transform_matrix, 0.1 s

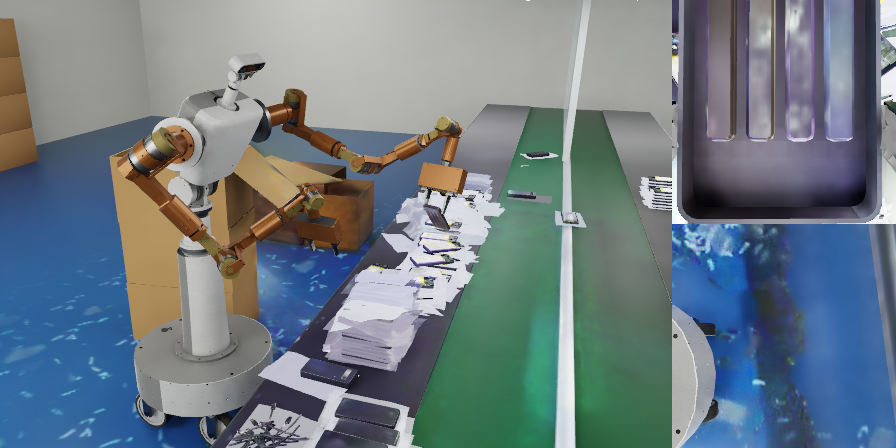R 499 94 85, 2 42 -91, 100 -4 0, 84. L 847 258 240, -10 -39 -91, 97 -24 0, 64. Base. Camera 1354 -1666 896, -39 85 -34, 91 42 0
right matrix: 0.041 0.999 0.017 0.499 0.905 -0.044 0.424 0.094 0.424 -0.002 -0.905 0.085; gripper: 0.084
left matrix: 0.224 0.970 -0.098 0.847 0.886 -0.244 -0.395 0.258 -0.407 0.001 -0.913 0.240; gripper: 0.064
base: 0.000 0.000 0.000

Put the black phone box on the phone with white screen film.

right matrix: 0.041 0.999 0.017 0.499 0.904 -0.044 0.424 0.094 0.425 -0.002 -0.905 0.085; gripper: 0.083
left matrix: 0.222 0.970 -0.097 0.847 0.886 -0.243 -0.395 0.258 -0.406 0.001 -0.914 0.240; gripper: 0.046
base: 0.008 0.005 -0.005
